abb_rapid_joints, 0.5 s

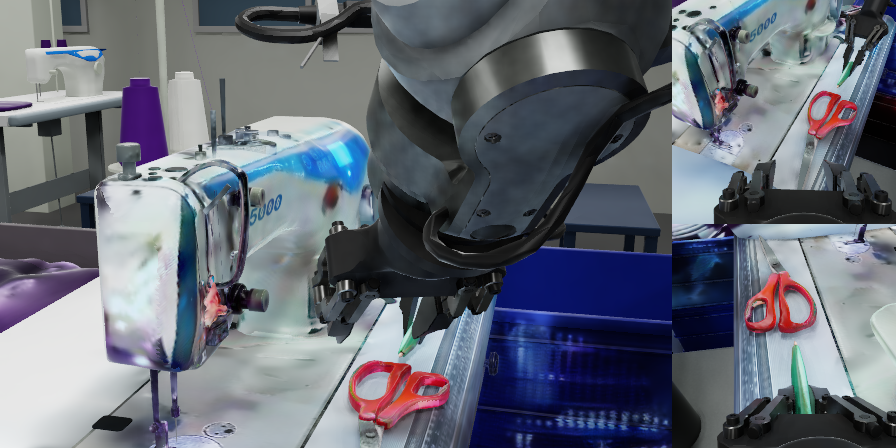R joints 6 26 -103 93 40 18 -16, 295 -164 12, 9 70 -71, 99 -12 0, 16. L joints 101 -30 -31 -120 -18 13 35, 266 165 140, 32 -68 -67, -91 -42 -1, 49. Camera 169 648 327, 24 -94 -23, -97 -25 0
T_ROB_R: MoveAbsJ [5.7,25.7,-102.7,93.4,40.5,18.3,-16.4], vmax, fine, tool0;
T_ROB_R: g_MoveTo 15.8;
T_ROB_L: MoveAbsJ [100.9,-29.7,-30.8,-120.4,-17.7,13.5,34.8], vmax, fine, tool0;
T_ROB_L: g_MoveTo 49.1;

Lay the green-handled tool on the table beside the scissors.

T_ROB_R: MoveAbsJ [5.7,25.8,-102.8,93.4,40.5,18.3,-16.4], vmax, fine, tool0;
T_ROB_R: g_MoveTo 38.0;
T_ROB_L: g_MoveTo 50.1;
